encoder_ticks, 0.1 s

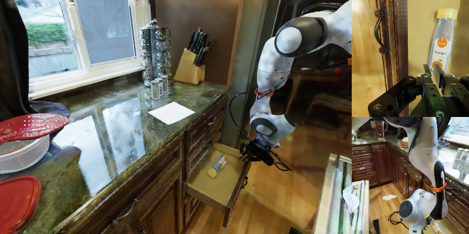R joints -12 55 -10 -121 139 152 -73, 426 -182 -335, 43 6 -90, 89 15 44, 14. Camera 205 604 338, 61 -63 -48, -72 -69 0
1917,2678,1939,672,3630,3774,1216,14

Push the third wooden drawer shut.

1885,2662,1914,613,3608,3705,1183,5
